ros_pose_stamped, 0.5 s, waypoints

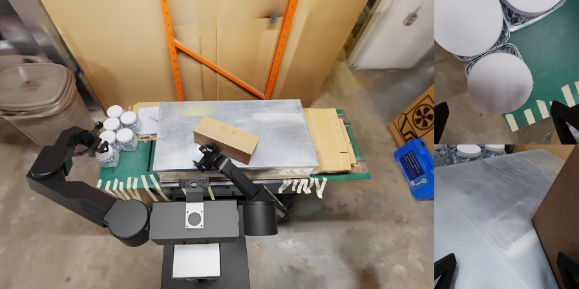R 394 -6 207, 63 63 -46, 76 -63 18, 99. L 475 531 169, 17 -9 -98, -44 -90 1, 100. Camera -185 -48 1254, 52 -3 -86, -4 -100 2
right_pose: {position: {x: 0.3940, y: -0.0060, z: 0.2069}, orientation: {x: -0.752, y: -0.407, z: -0.497, w: 0.148}}
right_gripper: {position: 0.0993}
left_pose: {position: {x: 0.4755, y: 0.5313, z: 0.1688}, orientation: {x: 0.970, y: -0.222, z: 0.091, w: 0.024}}
left_gripper: {position: 0.1000}

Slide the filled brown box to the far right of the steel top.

right_pose: {position: {x: 0.4038, y: -0.0104, z: 0.2009}, orientation: {x: -0.758, y: -0.404, z: -0.493, w: 0.138}}
right_gripper: {position: 0.1000}
left_pose: {position: {x: 0.4756, y: 0.5303, z: 0.1688}, orientation: {x: 0.971, y: -0.220, z: 0.093, w: 0.022}}
